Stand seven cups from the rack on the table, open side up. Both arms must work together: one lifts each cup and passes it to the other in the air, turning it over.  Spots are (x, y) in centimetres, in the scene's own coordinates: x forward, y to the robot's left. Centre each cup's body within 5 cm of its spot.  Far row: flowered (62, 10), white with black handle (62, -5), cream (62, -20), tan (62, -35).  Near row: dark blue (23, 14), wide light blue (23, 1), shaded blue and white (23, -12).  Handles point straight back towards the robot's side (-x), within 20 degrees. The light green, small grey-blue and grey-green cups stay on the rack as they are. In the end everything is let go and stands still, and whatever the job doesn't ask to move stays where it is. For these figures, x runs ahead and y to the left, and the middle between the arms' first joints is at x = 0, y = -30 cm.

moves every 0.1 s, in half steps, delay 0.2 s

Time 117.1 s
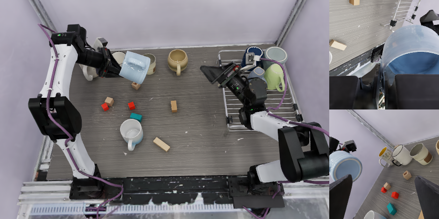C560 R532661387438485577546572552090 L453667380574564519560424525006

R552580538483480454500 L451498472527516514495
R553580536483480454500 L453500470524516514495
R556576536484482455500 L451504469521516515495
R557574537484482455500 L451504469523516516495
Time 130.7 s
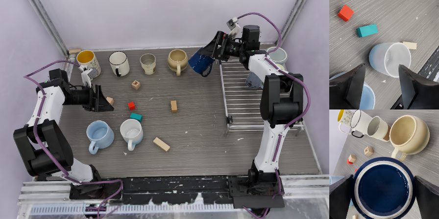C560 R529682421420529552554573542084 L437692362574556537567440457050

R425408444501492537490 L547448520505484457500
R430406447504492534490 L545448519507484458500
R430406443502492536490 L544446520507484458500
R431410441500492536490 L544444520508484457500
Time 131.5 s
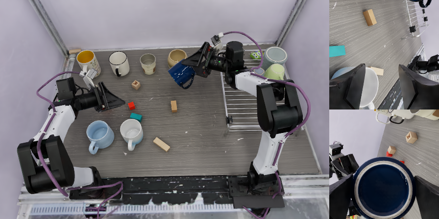C560 R509679402411516542529592526084 L450688366579534551551417475050

R446422448502494528490 L540436520510484461500
R449424458508496524490 L542432524509478458500
R467426477513500521490 L546432524507472454500
R480428494516504516490 L545424530509468451500
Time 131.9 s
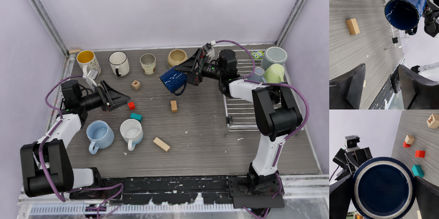C560 R501678392407511536518597519084 L457685367580521555536408483050

R494430508518508512490 L540418534511466449500
R498434513519508511490 L537418535509464448500
R498436511519508511490 L535422534507462447500
R498438511520508509490 L531424533509462448500
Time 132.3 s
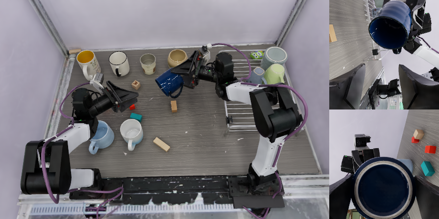C560 R499677390406509534515597518084 L466681369576508564518402491050

R498442511519508508490 L517432528509468458500
R497456508513506506490 L505438528511470462500
R495474507508502503490 L499440526511470466500
R495492507 L504446519511474469500
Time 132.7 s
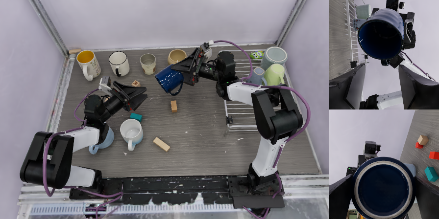C560 R499671391407503537513596524084 L473676371569497572500400496050

R497498505 L504452515511478473500
R498498506 L497454512511480476500
R498502506 L495458511510482478500
R498506503 L498460511510484478500
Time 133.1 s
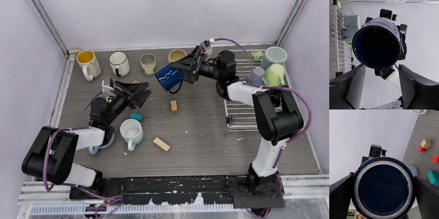C560 R499669391407501537512596526084 L476673374562491578490401497050

R499510502 L500462510510484478500
R499514502 L497464508511486483500
R499514502 L492460504513488487500
R499512502 L487458501514490490500
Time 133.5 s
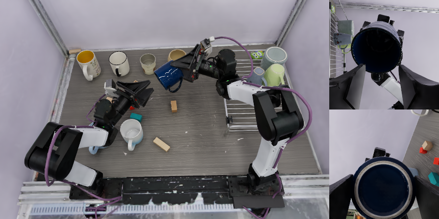C560 R499668391407501537511596527084 L478673375557489581483401499050

R499512502 L487460501516492491500
R499510502 L489462498514494493500
R499508502 L492462497516496494500
R500506500 L493466495513498495500
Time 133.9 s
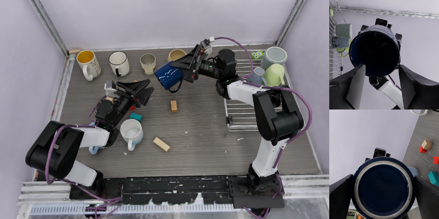C560 R499668391407501537512596526084 L477672376555488583481402498050

L496474495511498495500
L498482496507500497500
L498488496
L499494497
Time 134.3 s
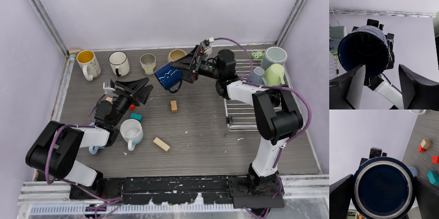C560 R499669392407502537512596525084 L476669376553483583479402493050

hold
hold
L501506503
L501506503
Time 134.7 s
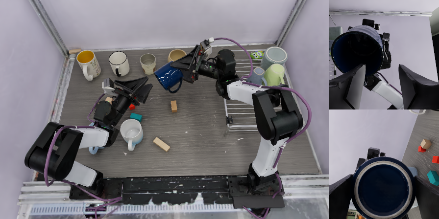C560 R499669392407502537512596525084 L476667375553481583479403491050

L501506503
L499506502
L499506502
L499506502
L501506503
L502504501
L502506501
L502504501
L499504502
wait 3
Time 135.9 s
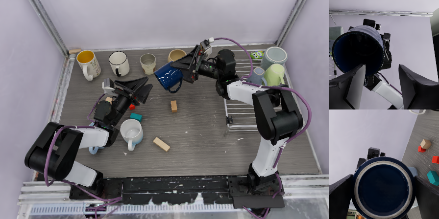C560 R499669392407502537512596525084 L476668375553482583479403492050

L514498505497500501500
L523494509494502501500
L533490523
L543478537
L543474546
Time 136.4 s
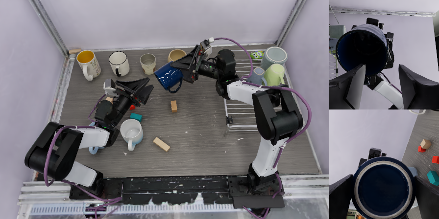C560 R499669392407502537512596525084 L478669376555485582480402496050

L542480548
L533484540
L528484534
L517486524
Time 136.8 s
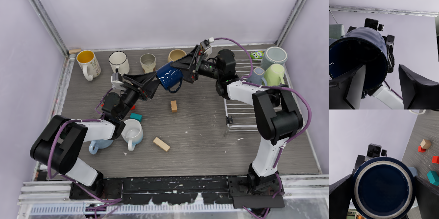C560 R499669392407502537512596525084 L485667382556485582479402496050

L514486519
L508486513504496501500
L506486509504496501500
L504486508504498501460
